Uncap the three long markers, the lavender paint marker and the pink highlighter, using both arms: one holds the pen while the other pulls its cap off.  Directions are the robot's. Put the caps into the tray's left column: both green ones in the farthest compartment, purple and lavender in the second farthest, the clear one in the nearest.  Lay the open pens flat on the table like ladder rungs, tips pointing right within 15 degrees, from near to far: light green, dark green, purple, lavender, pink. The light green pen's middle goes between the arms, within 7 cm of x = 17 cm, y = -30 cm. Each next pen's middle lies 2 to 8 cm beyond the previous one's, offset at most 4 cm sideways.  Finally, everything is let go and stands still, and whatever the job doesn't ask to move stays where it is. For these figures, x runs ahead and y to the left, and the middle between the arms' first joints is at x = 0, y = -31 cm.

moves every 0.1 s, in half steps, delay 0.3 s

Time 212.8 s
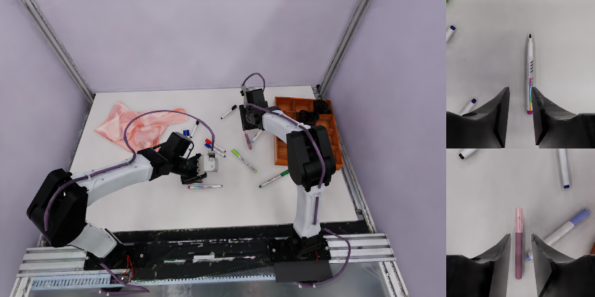C558 R526700407484575564597501524026 L483697342566574514505513401026

R489498526
R484492533
R485504529500502500500
R489520520496502500500
R494536510490502498500
R494542508490502498500
R496530508492504500500
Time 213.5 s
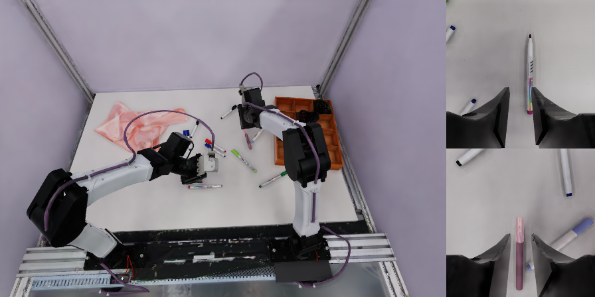C558 R524703410485576564597500523026 L483697342566574514505513401026

R496518506494502500500
R496506506
R496504506496502502500
R496504506
R496510504
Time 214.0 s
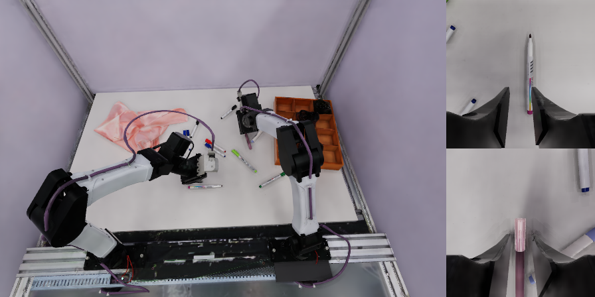C558 R524713410487580558597499523026 L483697342566574514505513401026

R498512502494502500500
R498516500494502500500
R498516500494502500500
R498518496492502500500
R498516496492502500500
